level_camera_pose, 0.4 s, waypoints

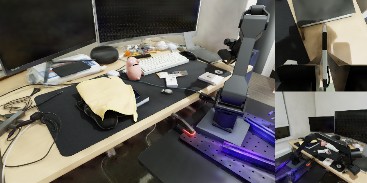R 507 400 944, -11 93 36, 96 0 27, 8. Camera 427, -1 52 85, 100 1 0
R627600486489593536596500527008

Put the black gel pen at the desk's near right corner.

R627604486489593536596501528002
